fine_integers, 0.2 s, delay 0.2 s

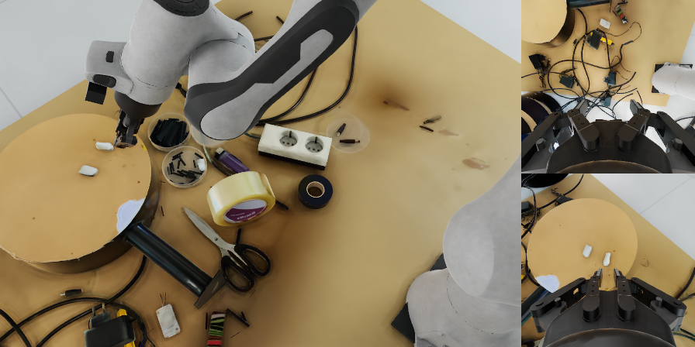R 624 -139 119, 33 35 -88, 71 -71 -2, 24. L 329 319 312, 0 0 -100, -100 -1 0, 85. Camera 151 0 750, 32 -35 -88, -74 -67 -1
62415,-13930,11867,-26423,-10906,-6710,2413,32873,31867,31152,-22279,22141,16,8496

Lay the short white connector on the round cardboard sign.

58372,-17821,12296,-25790,-13325,-4106,34,32873,31867,31151,-22279,22141,16,8500
